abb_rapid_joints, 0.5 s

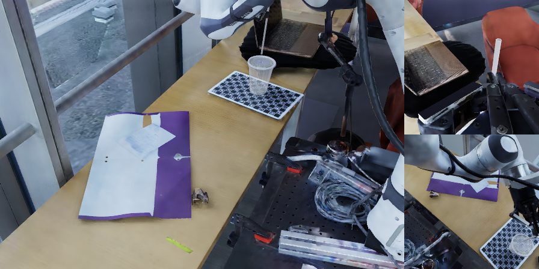R joints -9 38 -15 -86 -60 99 -57, 538 -448 313, -46 -81 -37, -87 50 -2, 4. Camera 118 752 826, 37 -69 -63, -88 -48 0
MoveAbsJ [-8.6,37.7,-14.9,-86.1,-59.7,98.9,-57.1], vmax, fine, tool0;
g_MoveTo 4.3;

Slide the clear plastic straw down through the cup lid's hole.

MoveAbsJ [-9.1,41.3,-15.8,-83.7,-60.9,99.9,-57.5], vmax, fine, tool0;
g_MoveTo 0.1;
